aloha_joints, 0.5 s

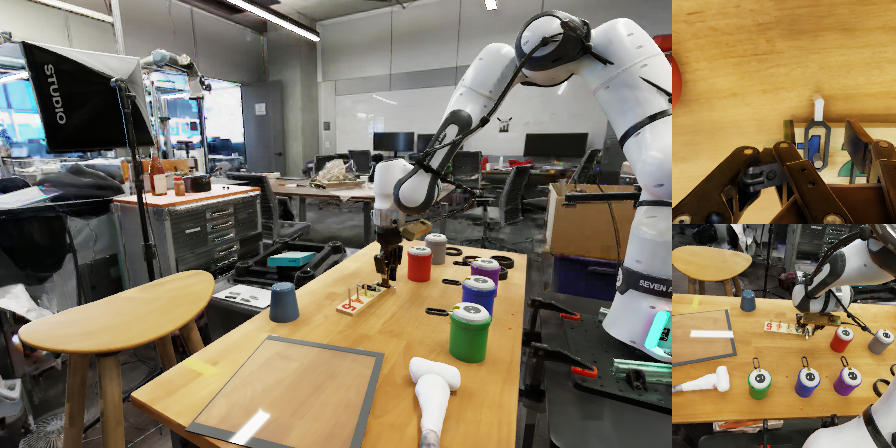R joints -21 31 13 -121 -14 151 10, 563 -65 37, -2 0 -100, 12 99 -1, 37. Camera 251 832 426, 46 -86 -23, -88 -48 -1
[-0.359, 0.546, 0.234, -2.119, -0.245, 2.628, 0.176, 0.44]

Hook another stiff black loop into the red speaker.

[-0.351, 0.579, 0.223, -2.099, -0.251, 2.661, 0.181, 0.44]
